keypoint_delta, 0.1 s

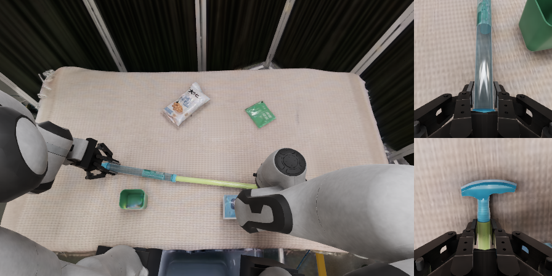R 187 825 148, 1 100 1, -12 1 -99, 18. L -344 826 219, 54 84 -9, -17 0 -99, 26. Camera 848, 0 93 38, 100 0 0

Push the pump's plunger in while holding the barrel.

R500493505497501480502501516 L500494504504501525496501474
